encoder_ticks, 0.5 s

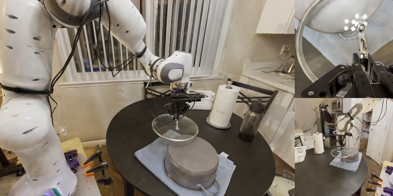R joints 0 16 -3 -120 2 136 -64, 581 -32 200, 0 -1 -100, -87 49 0, 15. Camera 91 -482 628, 51 75 -43, 83 -56 1
2048,2233,2013,688,2069,3591,1321,15

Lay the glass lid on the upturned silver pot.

1989,2210,1990,663,2080,3596,1213,0
